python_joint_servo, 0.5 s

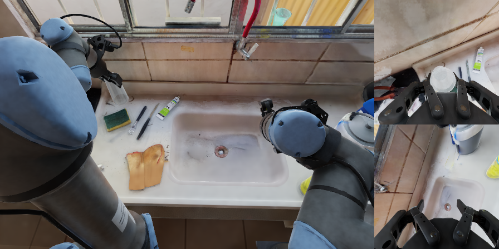R joints -33 -53 -142 -67 53 130, 382 -227 318, 56 -23 -79, -82 -31 -49, 88. L joints -67 -106 -110 -41 75 42, 623 324 236, 31 -15 -94, -38 -92 2, 58. Camera 44 16 846, 53 1 -85, 2 -100 0
right.servo_j([-0.574, -0.926, -2.477, -1.174, 0.924, 2.261])
right.gripper.move(0.088)
left.servo_j([-1.172, -1.845, -1.912, -0.714, 1.316, 0.739])
left.gripper.move(0.058)

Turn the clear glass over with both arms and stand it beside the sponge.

right.servo_j([-0.612, -1.073, -2.300, -1.869, 1.054, 2.637])
left.servo_j([-1.178, -1.895, -1.947, -0.615, 1.330, 0.731])
left.gripper.move(0.018)
